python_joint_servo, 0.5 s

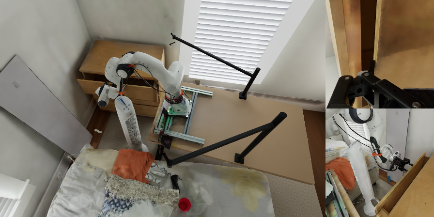R joints -1 69 5 -86 -101 117 65, 673 -146 693, 35 -83 -42, -13 41 -90, 88. Camera -160 864 2065, 15 -55 -82, -96 -27 0
arm.servo_j([-0.022, 1.210, 0.096, -1.502, -1.763, 2.044, 1.131])
arm.gripper.move(0.088)

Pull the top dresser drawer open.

arm.servo_j([-0.118, 1.096, 0.245, -1.629, -1.616, 2.228, 0.957])
